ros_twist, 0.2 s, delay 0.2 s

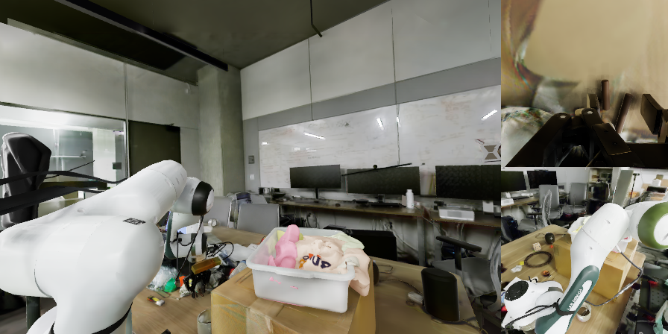R 557 424 14, -1 0 -100, -97 22 1, 44. Camera -99 -391 602, 81 58 1, 58 -81 -5

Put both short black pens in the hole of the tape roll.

twist: {linear: {x: 0.002, y: 0.006, z: -0.003}, angular: {x: 0.02, y: 0.01, z: 0.06}}
gripper: {position: 0.044}
